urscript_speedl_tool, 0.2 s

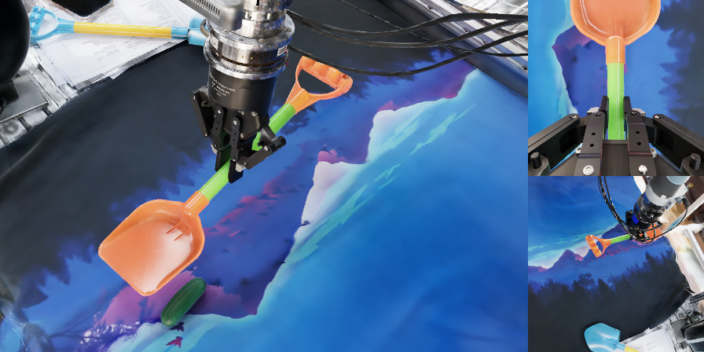R -38 592 467, -14 98 -15, -74 0 67, 19. Camera 717, 1 79 61, 100 -1 0

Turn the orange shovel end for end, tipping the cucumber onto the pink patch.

speedl(in_tool([0.156, 0.007, 0.150, -0.09, 0.71, 0.29]), a=5)
rq_move(254)
